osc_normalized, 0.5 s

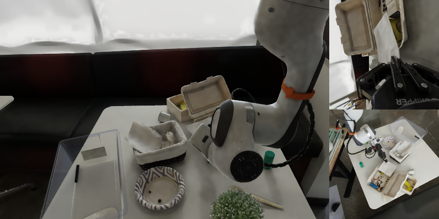R 568 -41 52, 63 -57 -53, -39 36 -85, 10. Camera 275 467 581, 56 -61 -56, -77 -64 -8

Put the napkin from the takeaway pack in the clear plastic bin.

[0.015, 0.024, 0.259, 0.002, 0.005, -0.001, 1.00]
